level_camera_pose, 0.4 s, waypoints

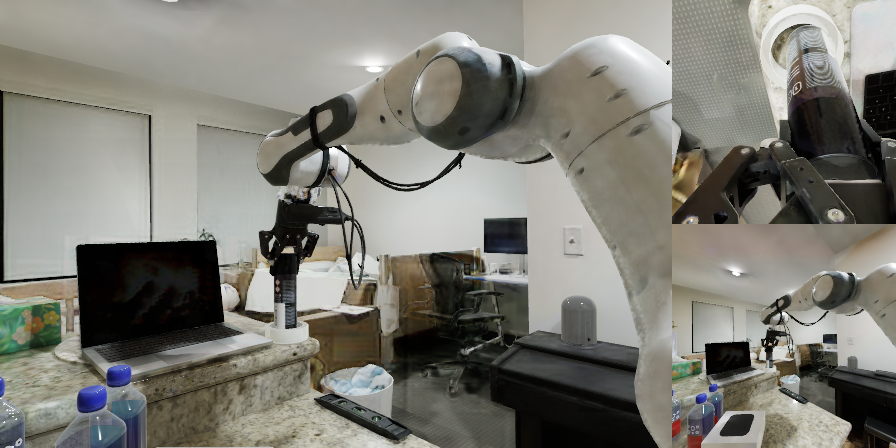R -120 93 934, -19 95 27, -85 -2 -53, 52. Camera 365, 0 -1 100, 100 1 0
R470523483481595527415498447052

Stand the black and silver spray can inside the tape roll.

R470529485482594529415500448012
